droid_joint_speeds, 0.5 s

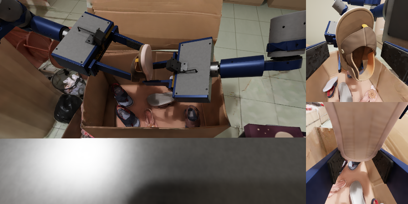R joints 11 63 -16 -116 48 16 36, 387 9 279, 24 87 -42, 96 -16 23, 46. L joints 18 61 -30 -86 -143 64 68, 383 50 343, -34 -93 -13, -94 35 -7, 86. Torso joints 391. Base. Head 0 63. Camera 119 0 628, 45 0 -89, 0 -100 0

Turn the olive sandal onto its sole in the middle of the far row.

[0.00, 0.00, 0.00, 0.00, 0.00, 0.00, 0.00, 1.00, 0.00, 0.03, 0.01, -0.03, 0.02, -0.06, -0.02, 0.00, 0.000, 0.000, 0.000, 0.000, 0.00, 0.00]
